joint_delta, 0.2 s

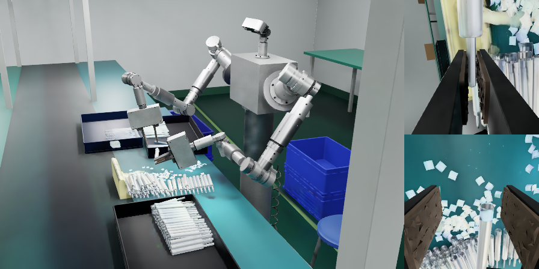R joints 148 -113 -68 -75 -2 133 122, 439 -151 149, -19 5 -98, -95 26 20, 43. L joints 49 98 -13 -92 34 80 -5, 451 1 108, 90 -26 -36, -35 10 -93, 6. Camera 853 1677 856, -32 -88 -34, -94 34 0

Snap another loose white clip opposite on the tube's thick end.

R526508521535509518497515 L517487408394295558635497
